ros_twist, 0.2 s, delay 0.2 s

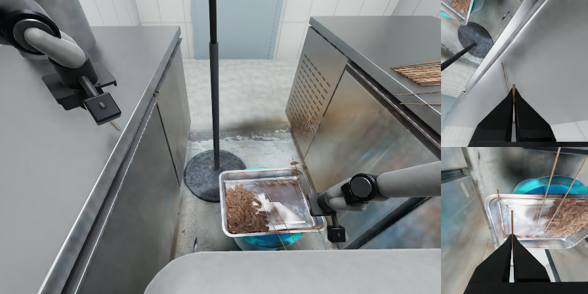R 389 -267 461, 29 1 -96, -4 100 0, 1. L 427 328 842, 20 19 -96, -68 73 1, 1. Base. Camera 68 59 1094, 70 -1 -71, -1 -100 0

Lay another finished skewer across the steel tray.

right_twist: {linear: {x: 0.002, y: 0.000, z: -0.016}, angular: {x: 0.00, y: 0.00, z: 0.00}}
right_gripper: {position: 0.000}
left_twist: {linear: {x: 0.001, y: 0.024, z: 0.002}, angular: {x: 0.01, y: 0.00, z: 0.03}}
left_gripper: {position: 0.000}
cmd_vel: {linear: {x: 0.000, y: 0.000}, angular: {z: 0.00}}
